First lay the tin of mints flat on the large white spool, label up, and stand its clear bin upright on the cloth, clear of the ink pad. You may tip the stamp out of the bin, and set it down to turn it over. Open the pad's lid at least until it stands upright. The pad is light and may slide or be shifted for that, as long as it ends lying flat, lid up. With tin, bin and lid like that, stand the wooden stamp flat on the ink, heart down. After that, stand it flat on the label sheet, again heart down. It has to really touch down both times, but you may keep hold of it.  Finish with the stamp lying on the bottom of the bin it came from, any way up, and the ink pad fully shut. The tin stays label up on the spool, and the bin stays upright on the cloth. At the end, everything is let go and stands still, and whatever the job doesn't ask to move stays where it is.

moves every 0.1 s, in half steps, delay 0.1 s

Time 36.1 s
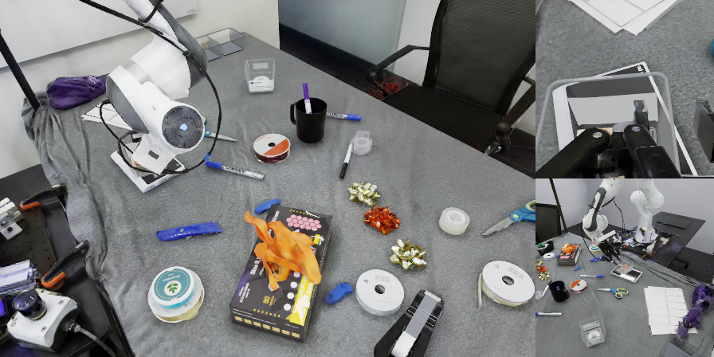C543 R423632436458552574590514541036e386496385

R498528511
R501514504
R503506501
R502502499501498496464
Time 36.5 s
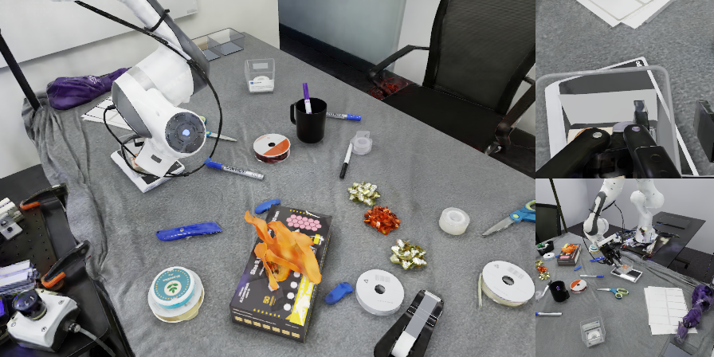C543 R423637438457552574590514542036e388499388

R500502500501498497464
R499500498500500500467
R499500498500500500477
R501498497500500500488
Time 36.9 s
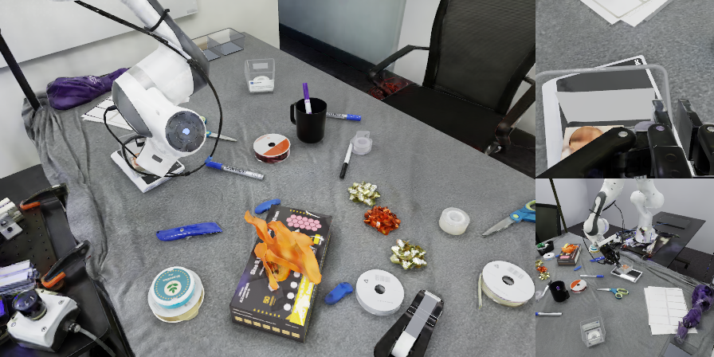C543 R423637438457553573590513543008e388499388

hold
hold
hold
hold
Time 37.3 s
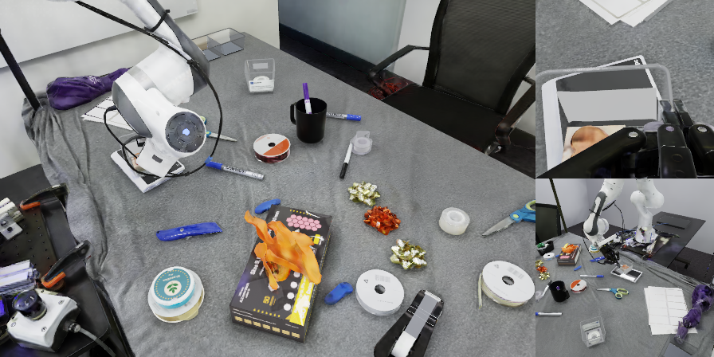C543 R423637438458553574590512542003e387498387

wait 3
R490464508494498496497
R481428517487498494497
R458430538474494486497
R435440557464492481497
R416460568457492479497
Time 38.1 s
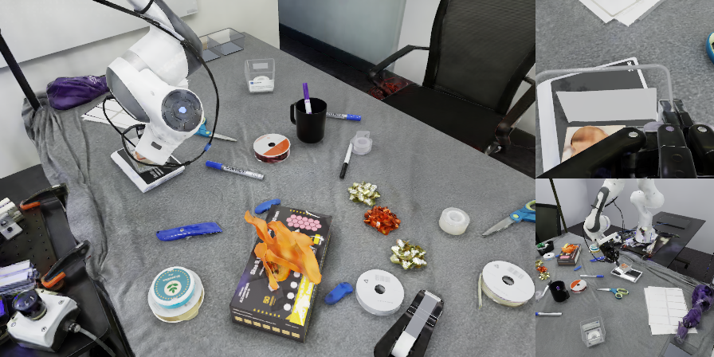C543 R424633441460560569590510543003e383494386

R407478568454492478497
R409490561452492479497
R415496555452492479497
R421498553454494478497
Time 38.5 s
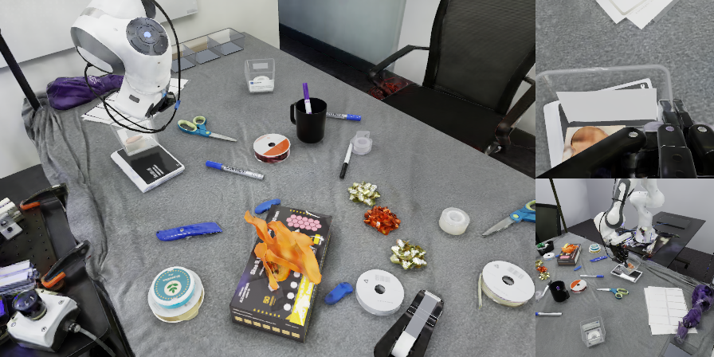C543 R414630452467580551589508545003e368487386

R425500554453494476497
R427500553453494476497
R428502555453494476497
R436506552455496475497
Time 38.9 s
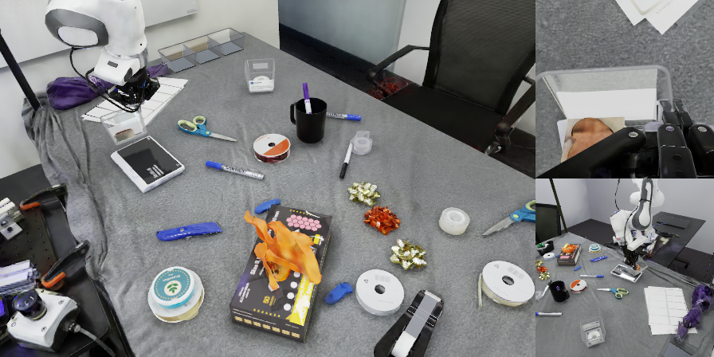C543 R402630463478594525587507548003e359485389

R444510551455498475497
R461522541453500474497
R473534533452500472497
R484544520448500472497
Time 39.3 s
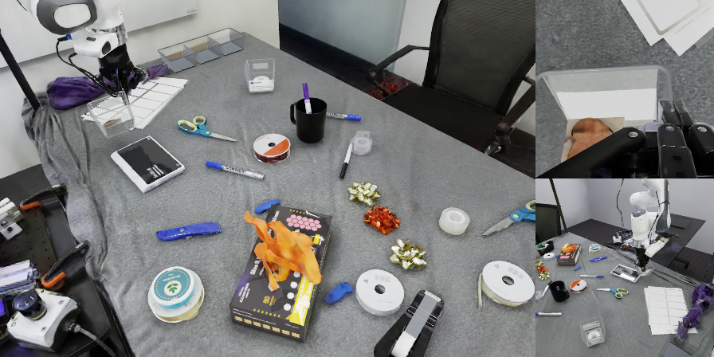C543 R393630471492600505587505549003e352487395

R493550511447502470497
R502552506446502468497
R507552502446502466497
R511548500448502465497
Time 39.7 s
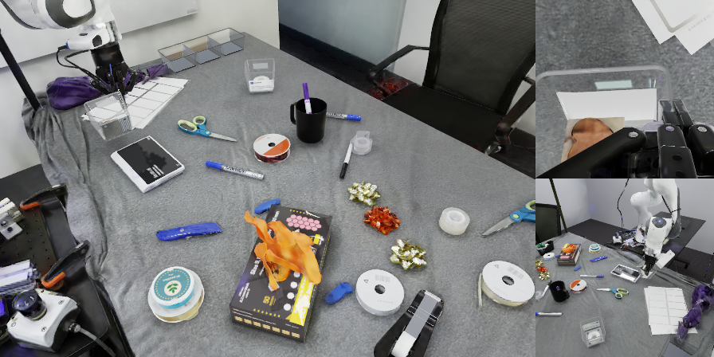C543 R390636473505598482587504549003e346494406

R515544499447502463497
R516530499460502471497
R517524500460502470497
R516518497458502470497
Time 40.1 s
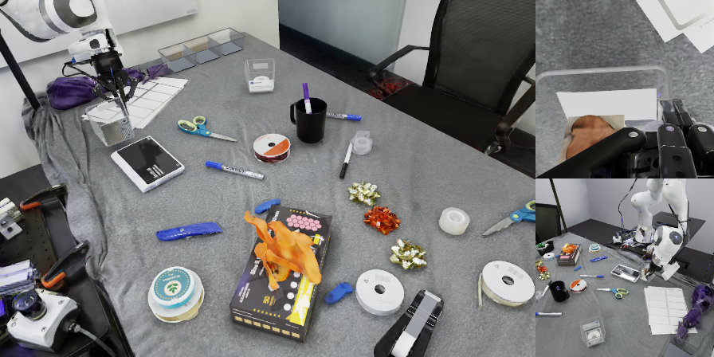C543 R390643473517592464588502547003e339504416

R516510497464500475497
R513510500462500471497
R514508497457500466497
R512506498451500462497
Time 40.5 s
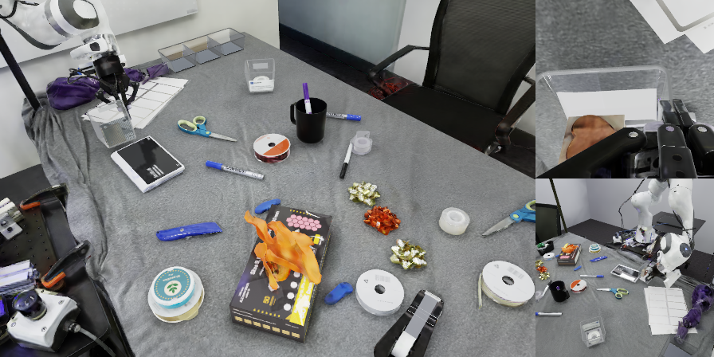C543 R390645473525584451588501547003e336512422

R511506500448498461497
R512506504448498459497
R513506506448498459497
R512502509461498467497
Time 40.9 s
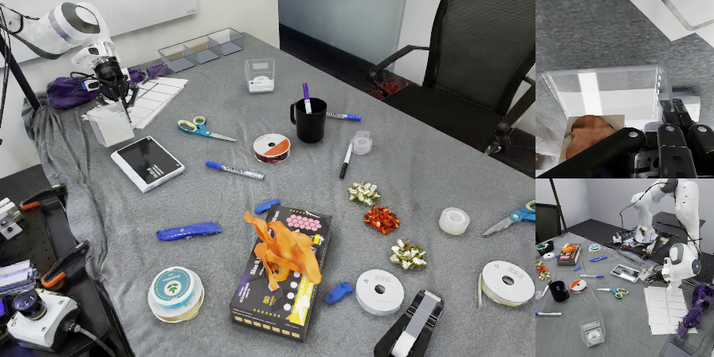C543 R390647472537564432589498546003e332528430

R512498509474496475497
R509490507484496484497
R508488504490498489497
R507486502493498492497
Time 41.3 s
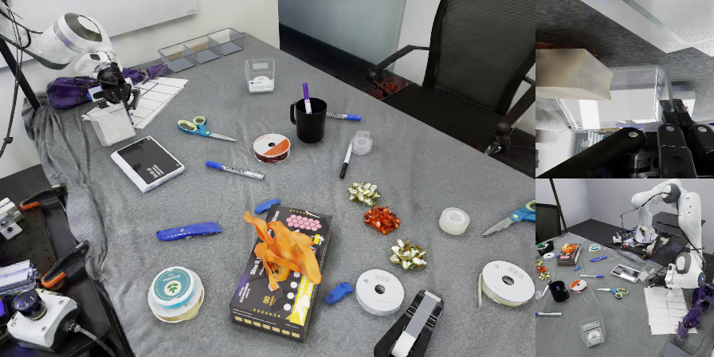C543 R391648473542555428588496548003e331538433

R504486499493498492497
R501488497494498494497
R499492496494498496497
R497494497
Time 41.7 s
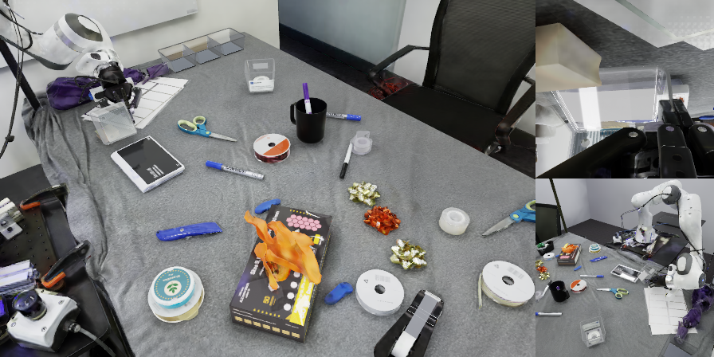C543 R392647473543553427588495548003e330540433

hold
hold
hold
hold
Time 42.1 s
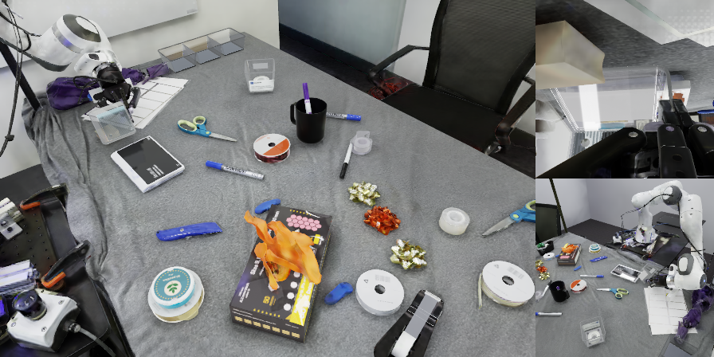C543 R392646473544551426587494549003e329539433

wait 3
R511494483503500503497
R524488466506500504497
R524472464520500514497
R515458469534500524497
R503448471543500534497
R489444470547500539497
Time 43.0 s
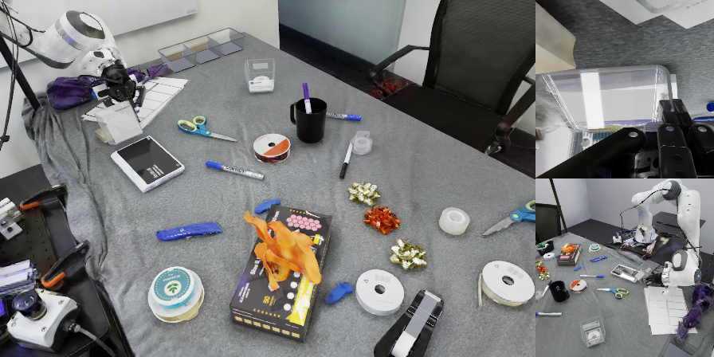C543 R398644471543558431587493549003e331532431

R482450462551502542497
R479462457551502544497
R478470455552504545497
R481474458552504545497
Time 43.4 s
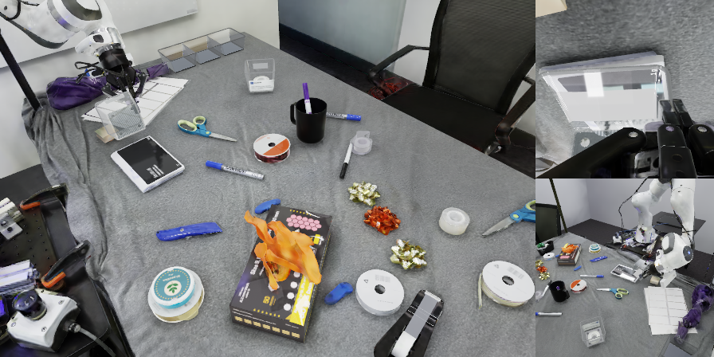C543 R400637469534577446587496549003e335512422

R482472462553504543497
R484470465553504543497
R484468472553504543497
R486468479555502542497
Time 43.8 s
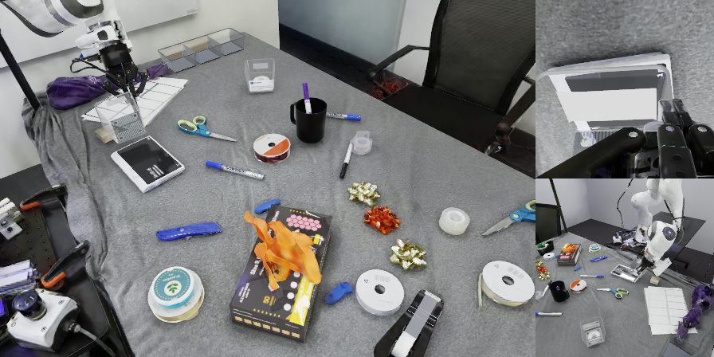C543 R402633465515593468587502549003e343496409

R492470496554502540497
R499472509554500540497
R509478533552498539497
R521484554549496538497
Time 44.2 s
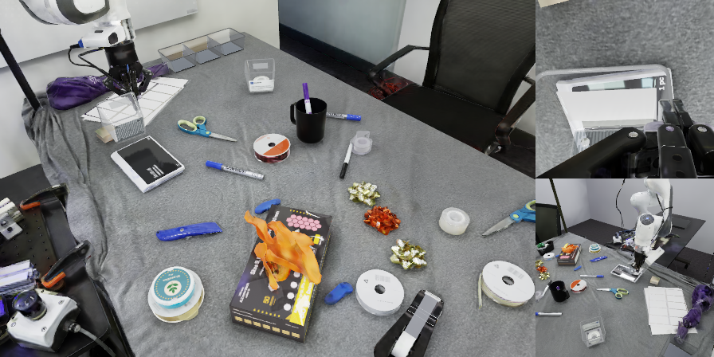C543 R403631465498599488586508551003e351490400

R531492572546496535497
R541498587543496534497
R538502578533496527497
R539510582531496527497
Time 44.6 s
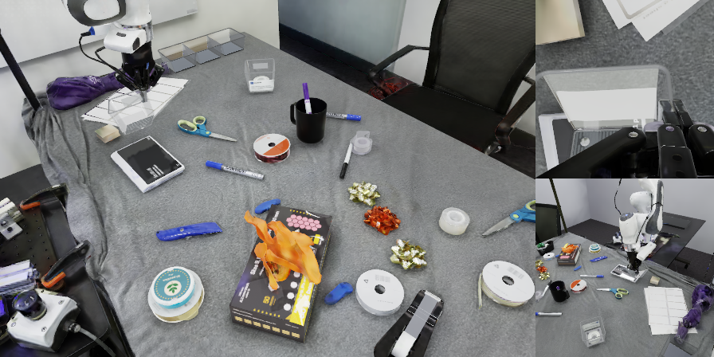C543 R408629474478597511581512557003e360491399

R539514588531496529497
R534514579528496524497
R542514583528496526497
R545514588531496529497
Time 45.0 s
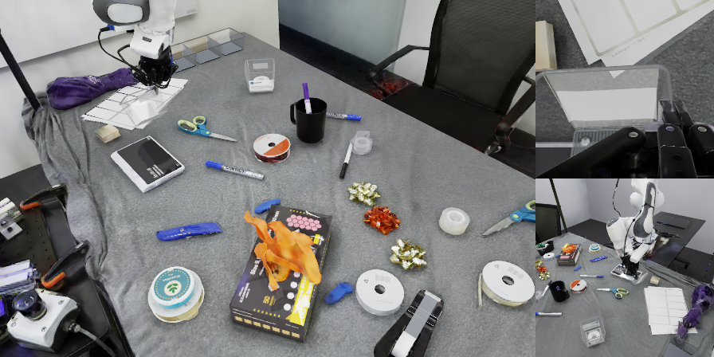C543 R412630483467592521578513562003e367496403

R540512579526498527497
R546514583529498528497
R549514591531498529497
R541512581528498526497
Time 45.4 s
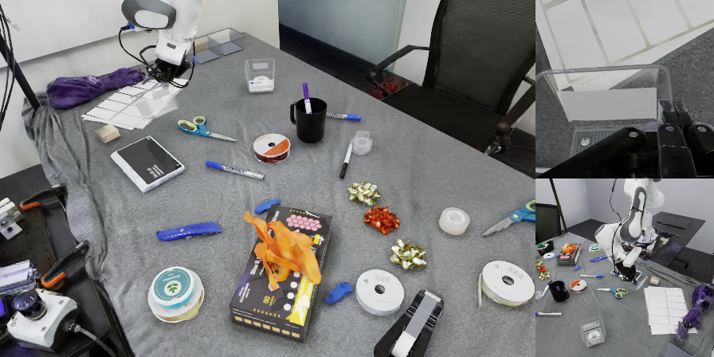C543 R417630494453582532572515568003e377506407

R547514585529498528497
R551514592532498531497
R546512583528498526497
R548516583529498528497
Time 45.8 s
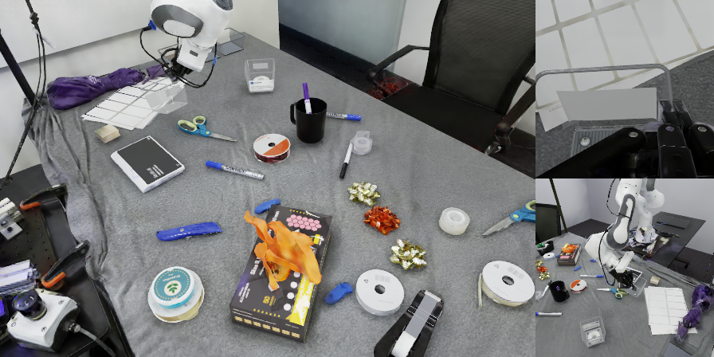C543 R423631504442571540567515572003e387518409

R545516582528498526497
R543514580526500527497
R538512567522502522497
R530522551516504516497
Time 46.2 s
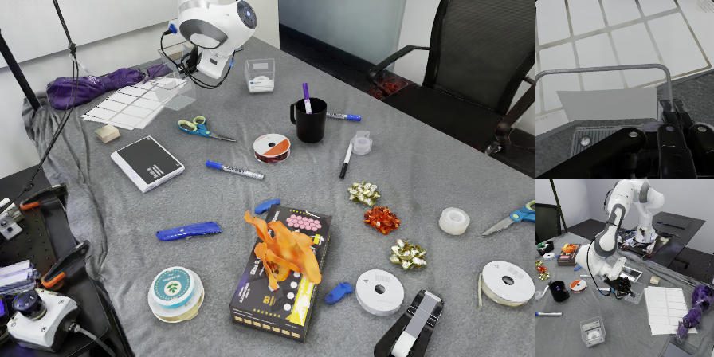C543 R427633512433559545563513576003e395532411

R522526539510504511497
R515528531507504508497
R511524526505506509497
R510520522505506509497
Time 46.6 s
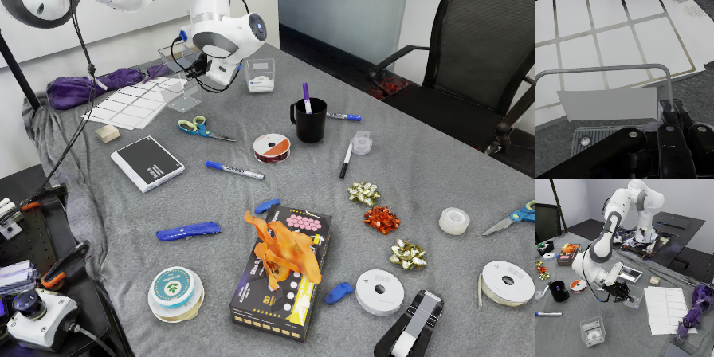C543 R429637515431556546562512578003e398541411

R511518519505506509497
R510518518505508509497
R510518518505508507497
R510512516505508507497
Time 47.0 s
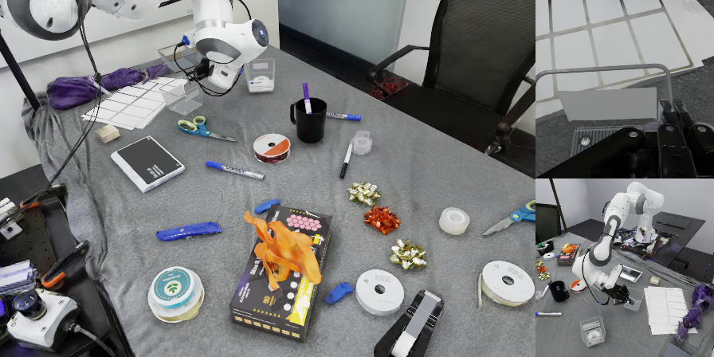C543 R429640516431555546561512578003e399545412

R508506516503506508497
R507504514503506508497
R506504513502508506497
R506502511502508506497
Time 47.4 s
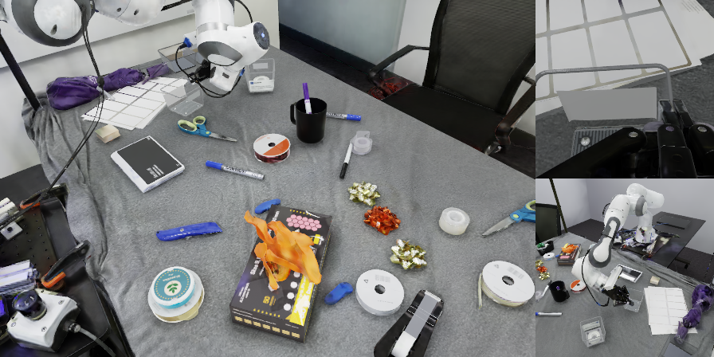C543 R430640516430555546561512578003e399547412

R506502511502508506497
R506502511502508506497
R505502509499506504497
R504502505
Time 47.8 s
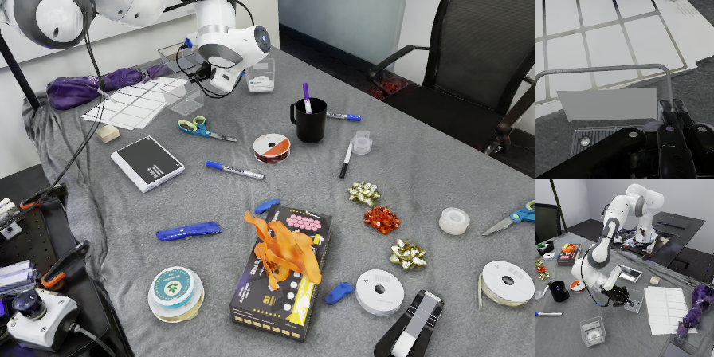C543 R430640517430553548562512577003e400548411

R503504503
hold
hold
hold
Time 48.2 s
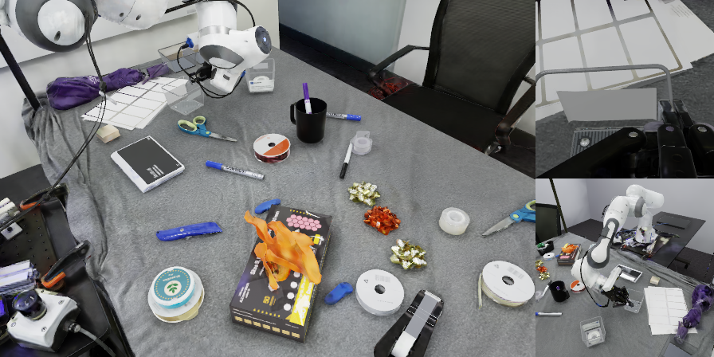C543 R431640518430552549564513576003e400549411

hold
hold
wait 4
R499502498499500498527
R499502498499500498527
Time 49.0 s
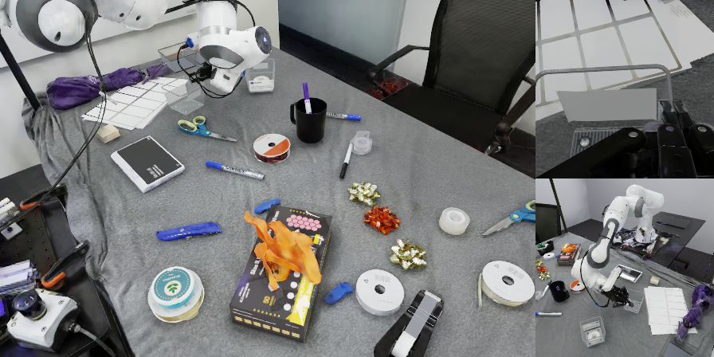C543 R431640518430552549564513576003e400550411

R499502498499500498525
R499500498499500498515
R500498500501500497506
hold
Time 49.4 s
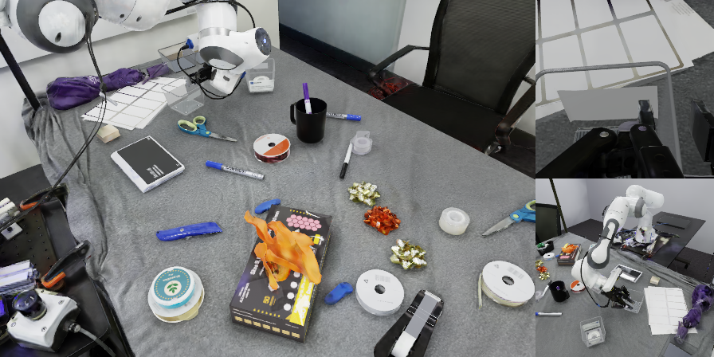C543 R430641518430552549564513576029e400550411

hold
R499496498
R497496499
R497496499
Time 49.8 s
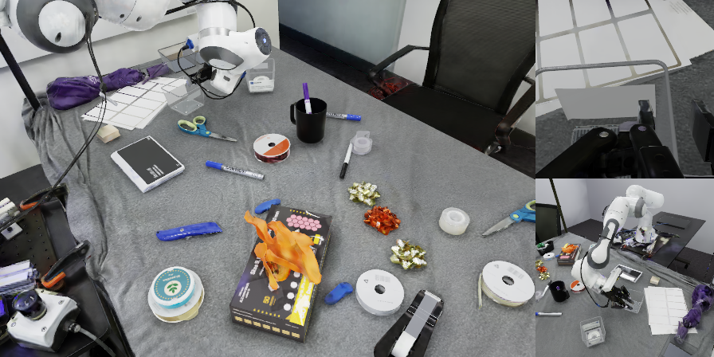C543 R431641518431552549564513576030e400550411

R497496497
R497496497
R507452485498500501500
R518408473496498499500
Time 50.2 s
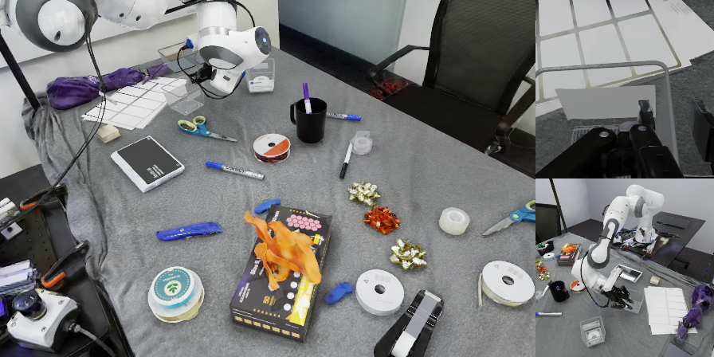C543 R431641518431553549564512576030e400548411

R512410443484496497508
R499428413471492495508
R485460403465490495506
R471486398460490495508
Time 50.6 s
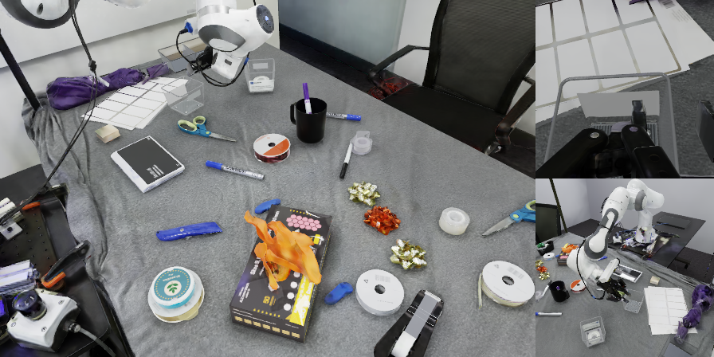C543 R434629510432559544563515576038e398537410

R461502395456490494508
R462508403458490494506
R463506401458490494508
R464504398457490492508
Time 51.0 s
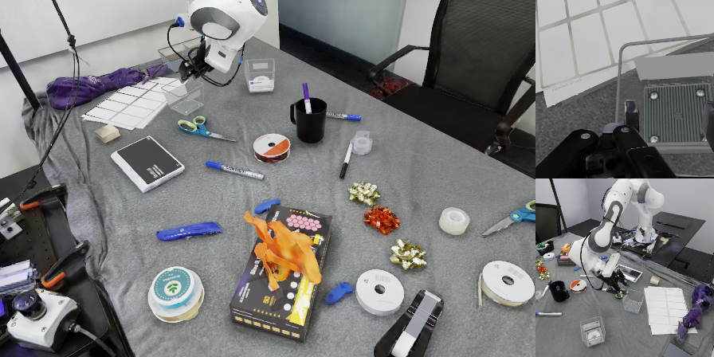C543 R431630497434569529560526575048e394527409

R469500405459490493505
R468500403458490494507
R470498400457490492507
R472500408459492493507
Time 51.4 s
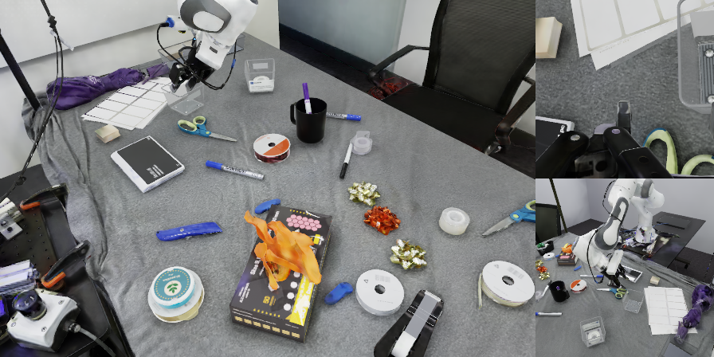C543 R428631483437576513558537572061e389520409

R472500406459490493508
R470500402457490492508
R473498412459492493508
R473498410459492491508
